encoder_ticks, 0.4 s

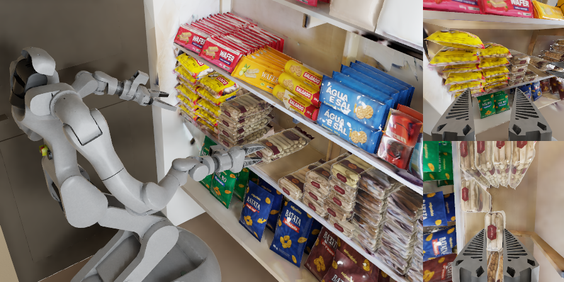R joints -69 -32 -45 -91 -49 -36 0, 478 -184 118, 98 3 -21, 21 1 98, 47. L joints 98 17 -17 -134 -10 58 -25, 329 276 189, 86 -23 -45, -26 -96 0, 119. Base. Camera -624 -1432 1308, 47 68 -56, 82 -57 0
1259,1679,1532,1012,1491,1642,2049,47,3166,2237,1856,524,1930,2704,1766,119,0,0,2048

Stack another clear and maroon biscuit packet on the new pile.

1287,1751,1489,1054,1457,1599,2053,42,3166,2237,1856,524,1930,2704,1766,119,0,0,2048
